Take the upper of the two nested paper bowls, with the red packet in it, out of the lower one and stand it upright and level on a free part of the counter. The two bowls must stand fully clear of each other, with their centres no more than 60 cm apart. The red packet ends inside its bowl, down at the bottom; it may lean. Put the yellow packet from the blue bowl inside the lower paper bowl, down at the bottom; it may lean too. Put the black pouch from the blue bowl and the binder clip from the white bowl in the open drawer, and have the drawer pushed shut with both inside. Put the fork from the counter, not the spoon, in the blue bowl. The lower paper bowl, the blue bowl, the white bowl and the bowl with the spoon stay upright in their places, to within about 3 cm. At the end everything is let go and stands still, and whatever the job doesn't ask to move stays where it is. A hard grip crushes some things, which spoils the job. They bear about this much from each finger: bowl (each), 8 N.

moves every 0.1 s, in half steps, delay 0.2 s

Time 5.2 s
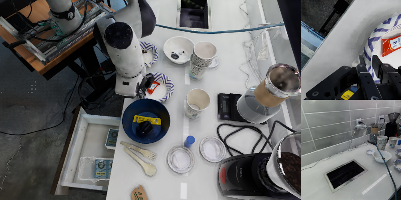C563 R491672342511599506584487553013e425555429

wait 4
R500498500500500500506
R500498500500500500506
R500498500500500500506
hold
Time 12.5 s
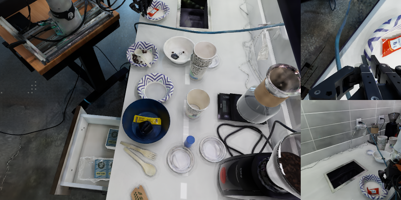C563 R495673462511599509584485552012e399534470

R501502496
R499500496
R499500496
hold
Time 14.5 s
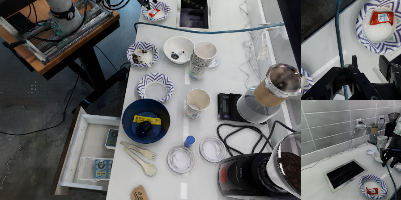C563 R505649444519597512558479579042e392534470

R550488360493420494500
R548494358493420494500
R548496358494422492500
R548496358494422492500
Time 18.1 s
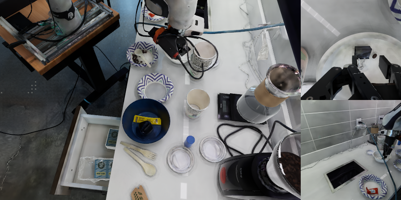C563 R529675397505598519439488578042e436555442

R506522502494506498500
R506514502494504498500
R506508502494504498500
R506504502494504498500
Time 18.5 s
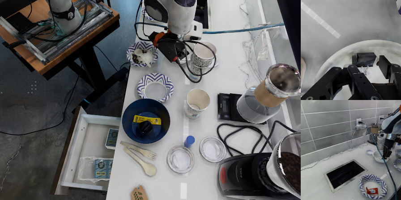C563 R528679397504598519439488578042e437557441

R506504502494504498500
R506504502494504498500
R504504501494504498500
hold
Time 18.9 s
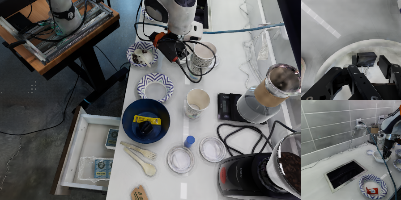C563 R529679397505598518439489579042e438557442

R496500499
R494498498
R494496498
R496494499
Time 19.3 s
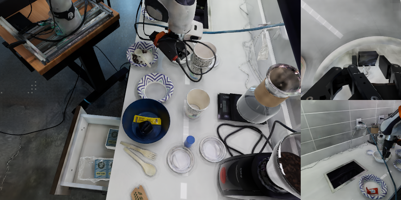C563 R530680397505599516440491580042e438557442

R498494501
R499494502
R499494502
R497496503
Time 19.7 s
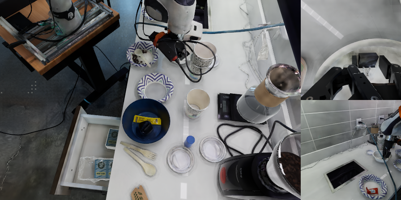C563 R529680397505599516440491580042e438557442

R497498503
hold
hold
hold
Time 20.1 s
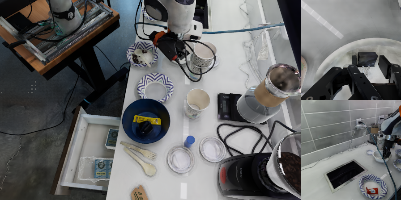C563 R529679397506599516440491580042e438556443

R502500501500500500478
R502500501500500500478
R502500501500500500481
R500500500500500500490
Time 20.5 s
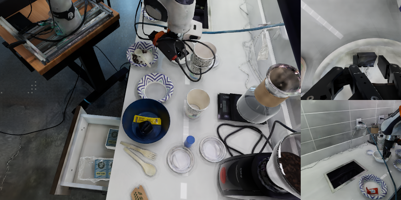C563 R529679397506599516440491580030e437556443

R500502500500500500491
R500500500500500500491
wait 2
R499476496
R498454491
R496408486
R489370480
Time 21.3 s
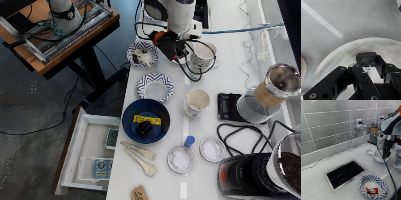C563 R529678397506599515440492580029e436555443

R457364453501508502490
R427372428501516502490
R391412401501524502490
R367450388501528504490
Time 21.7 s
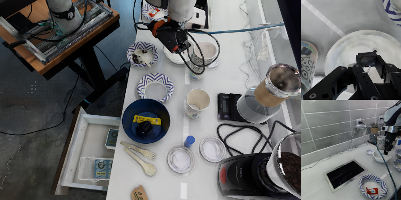C563 R526660392507599513442493581029e430550444

R356484385501532504490
R355500389501532504490
R359512390499532504490
R365516389497532503490
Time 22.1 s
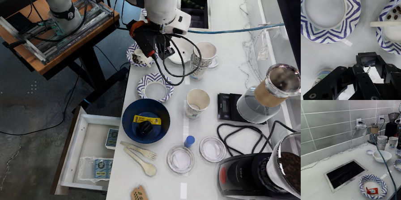C563 R507654373507599511456493590029e422546443

R370520385496532501490
R373524383496532501490
R374524379496532501490
R377526376494532500490
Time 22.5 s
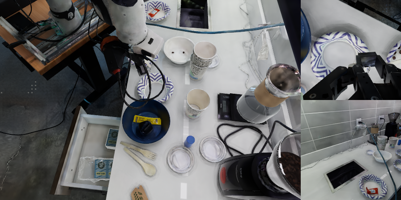C563 R485656355507599509473494596029e417545440

R380530373494532500490
R383536369494532500490
R384538366496532499490
R388540360496532499490
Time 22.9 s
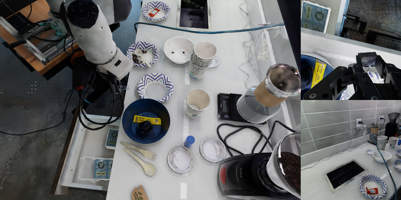C563 R464659338506600504490497599029e414546435

R398560359497532497490
R408582362496528499490
R436624380497518497490
R462658398499508498490
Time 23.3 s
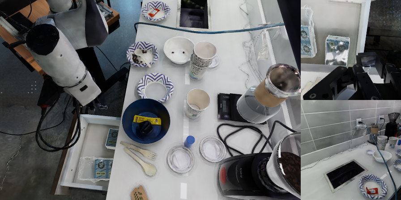C563 R444665322506600501508499600029e413551426

R487682421
R503694437
R512680451
R515660461499496496490
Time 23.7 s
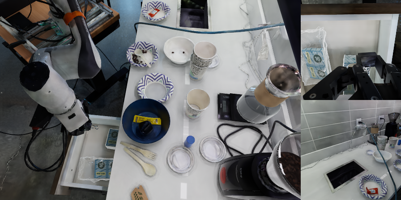C563 R437687312505600500513499599029e416563415

R516624467500496494490
R515596469498496493490
R514572471498496491490
R513560475498498491490
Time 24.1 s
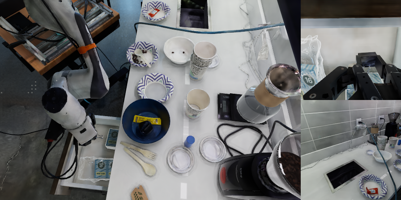C563 R437707310503600500513499599029e419574407

R512544479500498492490
R512530480500498492490
R514522481500498492490
R513516483498498491490
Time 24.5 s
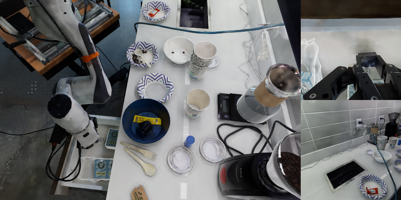C563 R437713309503600500513499599029e420579404

R513516485500498492490
R510516486500496492490
R508516488500498494490
R505512491
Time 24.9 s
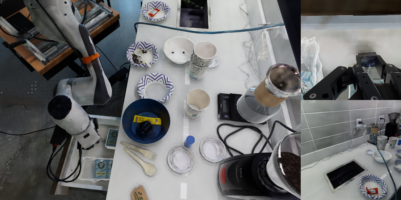C563 R438713308505600500512499599029e420580403

R504508495
R503502497
hold
R502496501
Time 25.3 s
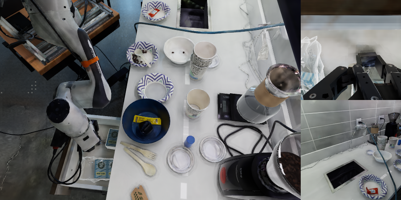C563 R439715307507600500512499599029e419582402

R499496502
R499498504
R499498504
R499498504
R499498504
R499498504
R499498504
R499498504
R499498504
R499498504
R499498504
R499498504
R499498504
R499496504500500500514
R499496504500500500513
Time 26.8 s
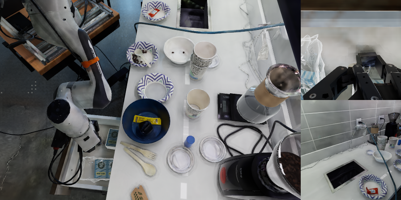C563 R439715307507600500512499599029e419582402

R499474502500500500513
R499454502
R499416502
R497384503
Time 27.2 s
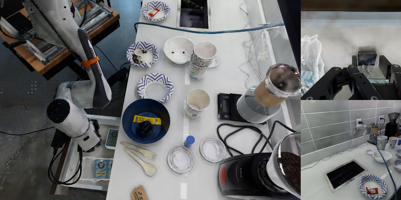C563 R439712306508600499512500599042e419579403

R497354510503500505500
R498334514502500507500
R504324516502500509500
R508324517500500508500
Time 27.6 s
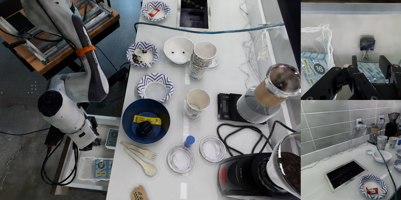C563 R441696305509600497511502599042e417572408

R529338521499502510500
R552352523497502512500
R589390525497504512500
R618422525496502513500
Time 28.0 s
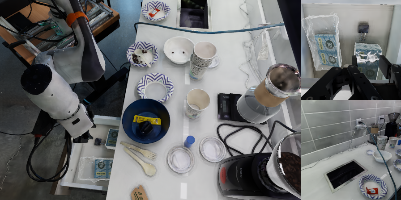C563 R446670306507600495511504599042e417561416

R637450522496502513500
R646468514496504515500
R645484503496504513500
R644498491496504513500
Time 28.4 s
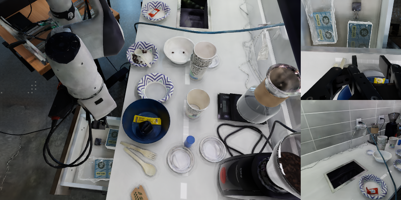C563 R467658312505600492510507599042e421558422

R627516477497504512500
R613530467497504512500
R587536462499504510500
R569538461499504510500
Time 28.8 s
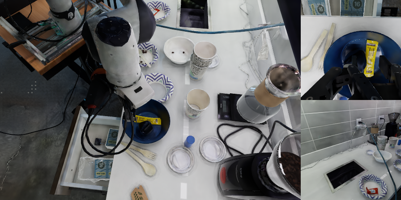C563 R489657315503600491510509599042e429563422

R541528464499504510500
R521518469500504508500
R507510475500502508500
R500506479500502506500
